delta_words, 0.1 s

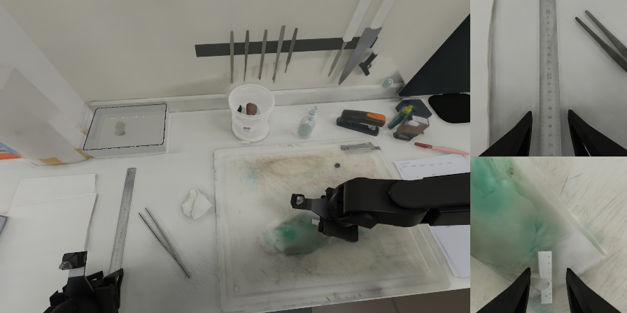R 225 522 119, 0 100 1, 27 -1 96, 38. L -267 524 6, -6 82 58, 99 0 12, 40. Base. Camera 543, 1 86 51, 100 -1 0

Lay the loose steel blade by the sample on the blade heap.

R left 3 down 3 ccw 1 open 1 L tipaway 0 open 2 B500500500
